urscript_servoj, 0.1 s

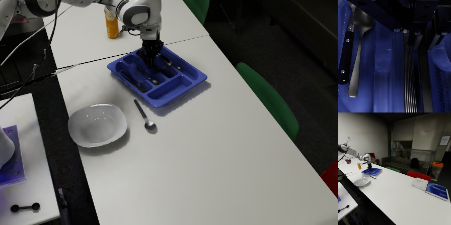R joints 40 58 -24 -75 24 127 82, 675 277 40, -2 -2 -100, -95 -32 3, 11. Camera 246 -993 1111, 26 64 -72, 93 -37 0
servoj([0.6916, 1.0083, -0.4130, -1.3169, 0.4241, 2.2125, 1.4384])
rq_move(224)

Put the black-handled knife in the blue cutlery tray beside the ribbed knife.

servoj([0.6794, 1.0288, -0.3992, -1.3042, 0.4412, 2.2460, 1.4274])
rq_move(255)
